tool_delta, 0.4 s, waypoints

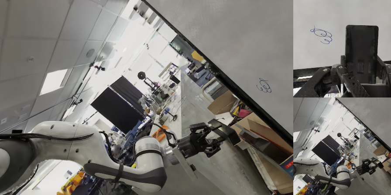R 47 322 450, 94 26 -23, -27 96 2, 49. Camera 383, -9 7 99, 66 75 0

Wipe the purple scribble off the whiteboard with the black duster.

R500493613531495505460
